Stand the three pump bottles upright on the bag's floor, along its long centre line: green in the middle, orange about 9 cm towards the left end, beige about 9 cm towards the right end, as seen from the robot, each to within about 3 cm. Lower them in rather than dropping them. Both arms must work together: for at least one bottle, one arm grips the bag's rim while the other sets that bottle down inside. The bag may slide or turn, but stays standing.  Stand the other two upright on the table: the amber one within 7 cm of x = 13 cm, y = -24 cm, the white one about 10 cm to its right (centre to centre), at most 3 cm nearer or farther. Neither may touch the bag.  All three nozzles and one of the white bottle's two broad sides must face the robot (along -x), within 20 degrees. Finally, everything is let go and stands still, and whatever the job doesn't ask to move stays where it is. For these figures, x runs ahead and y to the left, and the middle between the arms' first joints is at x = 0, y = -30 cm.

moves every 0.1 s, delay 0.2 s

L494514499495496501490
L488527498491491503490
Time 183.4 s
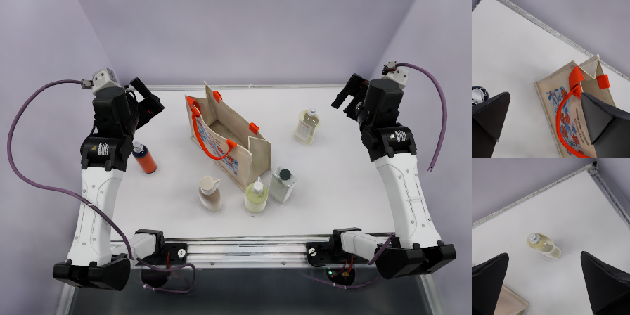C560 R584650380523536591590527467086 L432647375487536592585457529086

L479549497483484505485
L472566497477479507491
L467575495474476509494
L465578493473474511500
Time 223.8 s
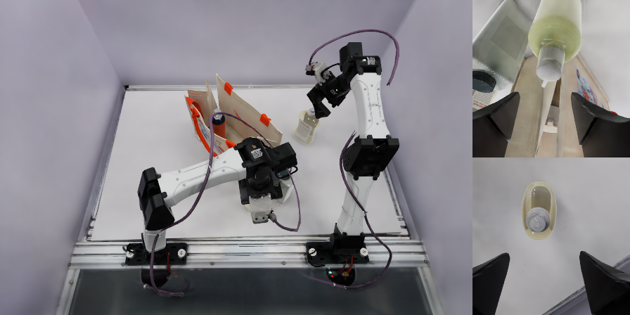C560 R576690404468590530563497578084 L515694334512599508401513491063

R484505499498495508500 L498499497
R485505499497496507500
R486506499497497507500 L501502499
R489506499497498505500 L501502500
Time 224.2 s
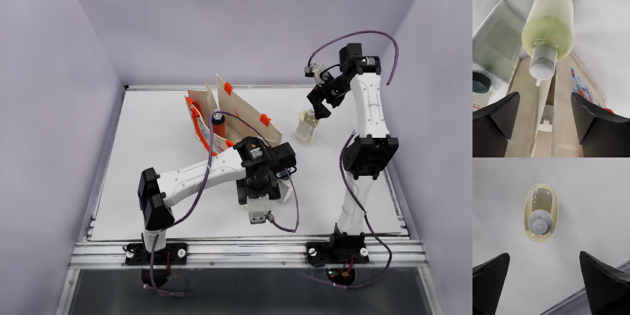C560 R575690404464589529560497580084 L514693333510599507401511491063

R491506499498499504500 L501502500
R494505499 L502502500
R496505499 L502502500
R498502500 L502502500
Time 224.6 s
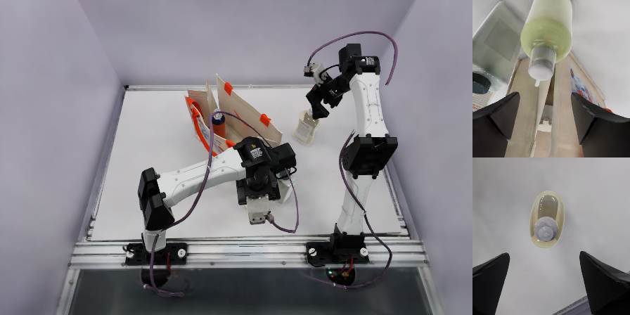C560 R573691404460587527558502581084 L514693333510599507401510492063

R499499502 L502502500
R500498502 L501501500
R501497502
R501497501
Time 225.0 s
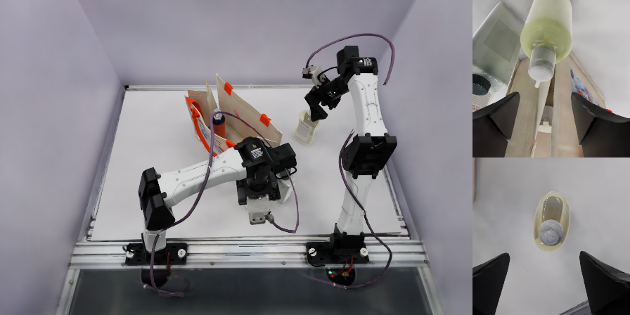C560 R572692404459587526558503582084 L514694333509599506401510492063

R501497500
R501497499
R501497499
R501498499
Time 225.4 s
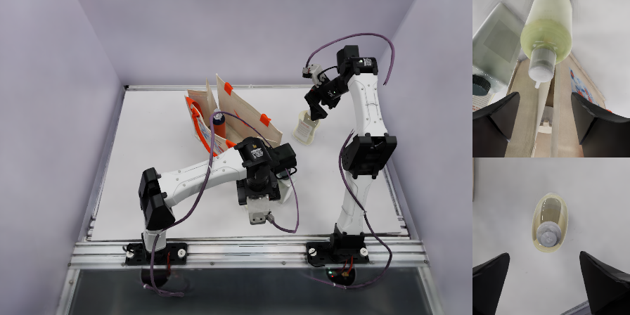C560 R572692405459587527558502581084 L514694333509599506401510492063

R501498499
R501498499 L504507501499500502500
R501498499 L508514501497500505500
R501498499 L508525501496500509500
R501497499 L505533501494500511500
R501497499 L498532498495500509500
R501497500 L495525497497500506500
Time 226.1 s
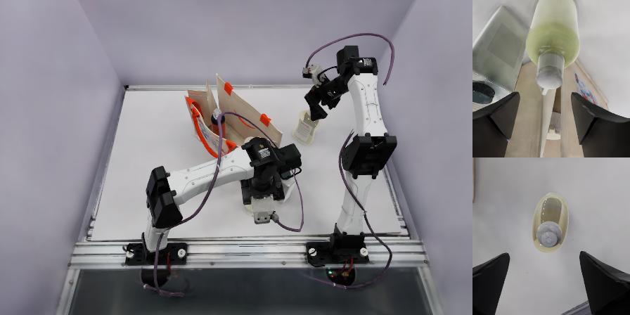C560 R572692404459587526558503581084 L518700334504600504400505492063

R501497500 L494515498498500503500
R501497500 L494509499
R501497500 L496504499500500501479
R501497500 L496503499500500501479
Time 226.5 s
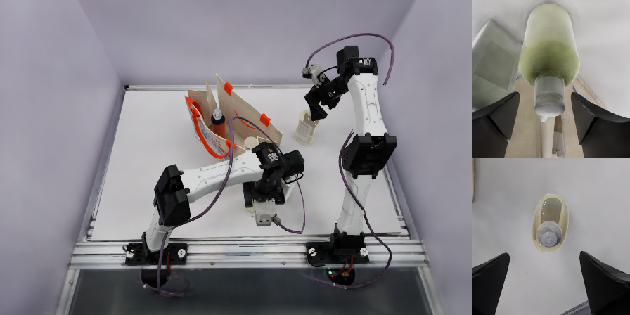C560 R572692404459587526558503581084 L517705334500600501400500492063

R501497500 L495503499500500501484
R500498500 L494503499
R500498500 L495501500
R500498500 L497498500
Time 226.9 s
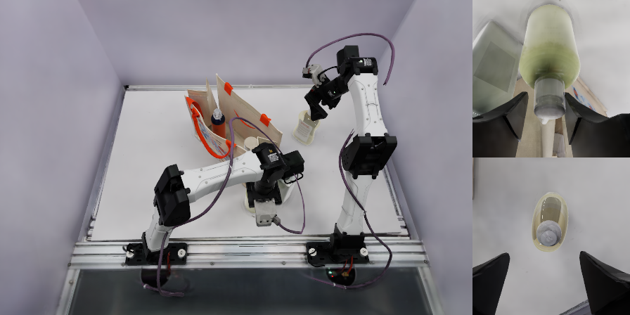C560 R572692404459587527558502581084 L517707334499600501400499492043

L499495501
L499495501501500499460
L499495501500500499460
L500496501500500499470
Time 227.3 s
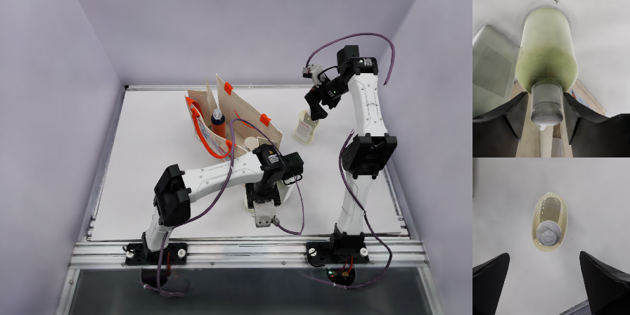C560 R572692405459587527558502581084 L516707333498600501400498492032

L500497501500500500472
L501497500500500500472
L501497500500500500472
L500490501
L500484501
L500477501
L501475501
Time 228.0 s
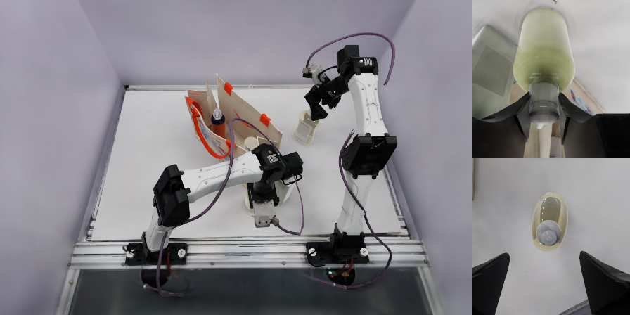C560 R572692404459587527558502581084 L516706333499600500400499492029

L500483502
L498493501
L494498495500493503490
L491497488499487503490
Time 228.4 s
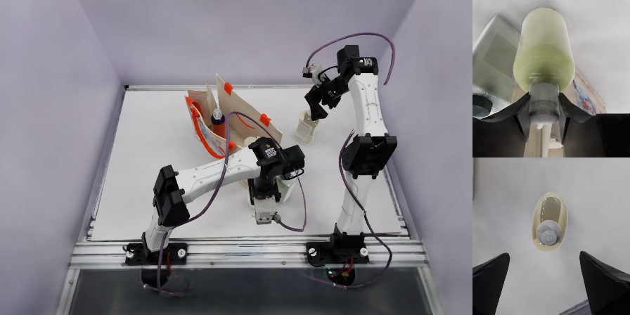C560 R572692404459587527558502581084 L517698333502600501400502492029

L487492482500476501490
L481488476500467500490
L475488475500459500490
L469487477501454501490
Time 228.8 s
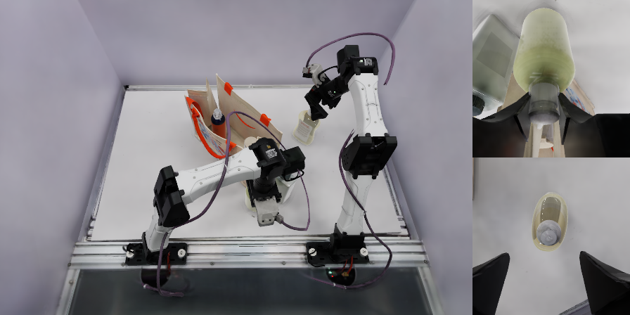C560 R572692404459587527558502581084 L515699330500600500403500477029

L466488484501451501490
L466491489502449502490
L465493492502449502490
L466494494502448502490
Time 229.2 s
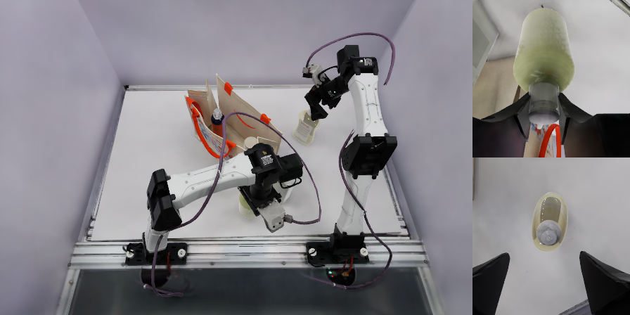C560 R572692404459587527558502581084 L508696324500600499419500441029

L467495495502449501490
L468496497502448501490
L471502499502451500490
L475507499502455500490
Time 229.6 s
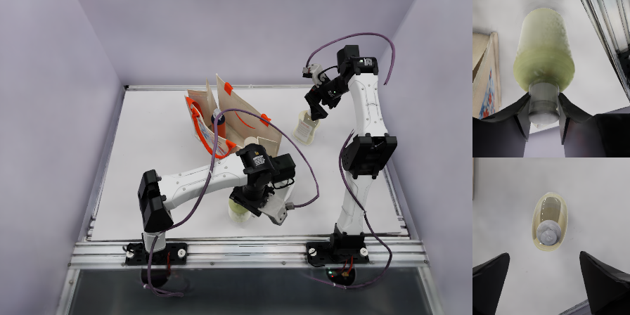C560 R572692404459587527558502581084 L499695321498600499453498412029

L482512500502463500490
L487513501503469500490
L494509502503479499490
L497504503503486499490
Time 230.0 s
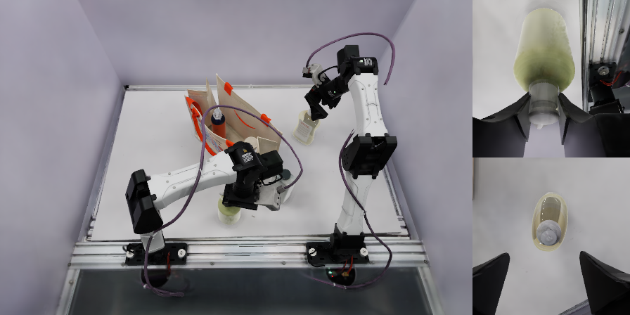C560 R572692404459587527558502581084 L492698320497600498487497401029

L499505504503492499490
L498509504503494499490
L497513504503495499490
L496514504502496500490
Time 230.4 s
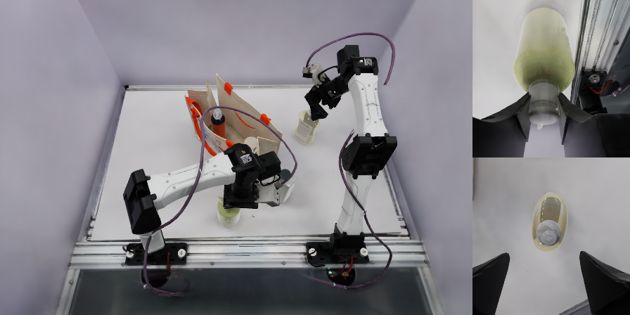C560 R572692404459587527558502581084 L493701320498600498495498400029

L497512505503496500490
L498510506503497499490
L498506505503497499490
L498502505503497499490
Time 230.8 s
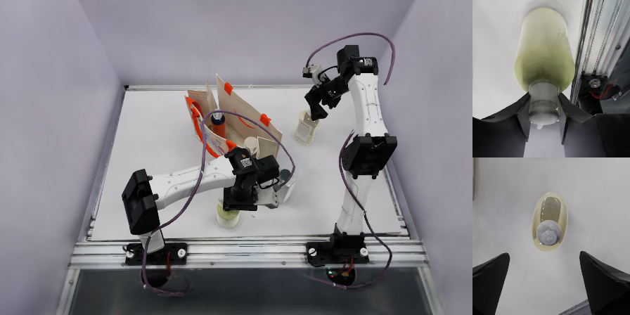C560 R572692404459587527558502581084 L492706320498600498496498400029

L497499505503497499490
L497498505503497500490
L496498504502497500490
L495498504502497501490
